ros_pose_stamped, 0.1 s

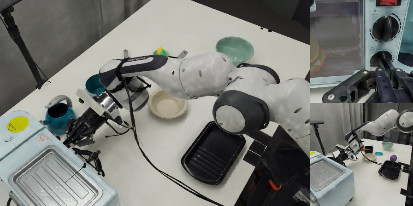R 772 240 91, 16 95 -28, 99 -17 -1, 9. Camera 234 477 947, 37 -51 -78, -81 -58 0
pose: {position: {x: 0.7716, y: 0.2398, z: 0.0910}, orientation: {x: -0.612, y: -0.513, z: -0.458, w: 0.390}}
gripper: {position: 0.0085}

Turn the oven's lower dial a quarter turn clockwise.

pose: {position: {x: 0.7692, y: 0.2396, z: 0.0931}, orientation: {x: -0.648, y: -0.470, z: -0.428, w: 0.420}}
gripper: {position: 0.0000}
